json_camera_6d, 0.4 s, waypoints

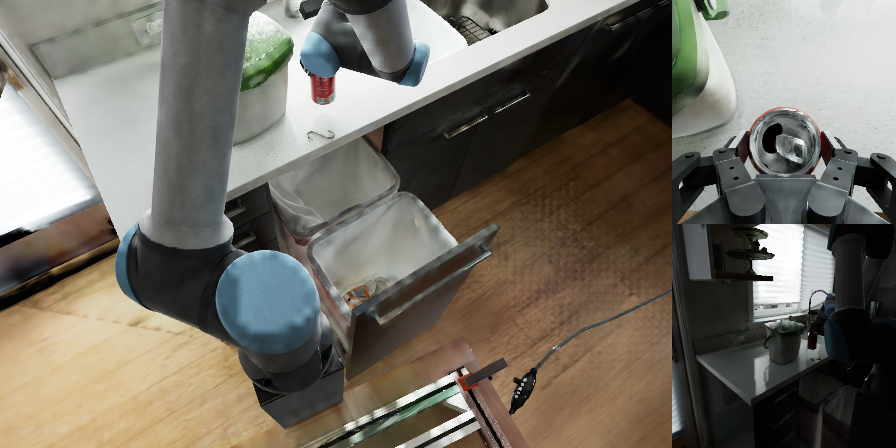R -32 -384 1045, -22 16 96, 85 -46 27, 63. Camera 849, -1 -51 -86
{"arm": {"position": [-0.032, -0.384, 1.045], "rotation": [-0.481, -0.876, 0.034, 0.849, -0.456, 0.269], "gripper": 0.063}}

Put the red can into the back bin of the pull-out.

{"arm": {"position": [0.093, -0.345, 1.033], "rotation": [-0.481, -0.877, -0.001, 0.863, -0.474, 0.174], "gripper": 0.063}}
